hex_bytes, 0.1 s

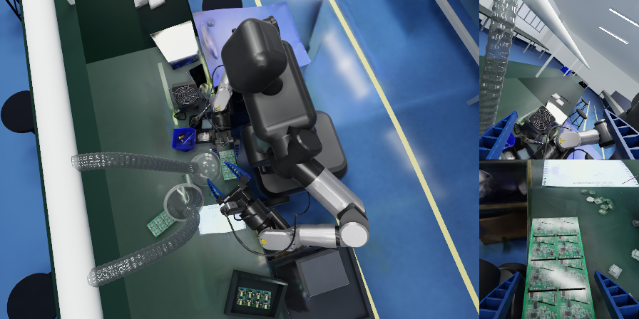R -64 1356 339, 15 57 -81, -98 1 -17, 88. L -72 918 173, -66 -12 74, 61 -65 45, 101. Camera 1385, 0 97 23, 100 0 0

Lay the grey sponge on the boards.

7C67FB74C7797FC84E237800800800800800800006
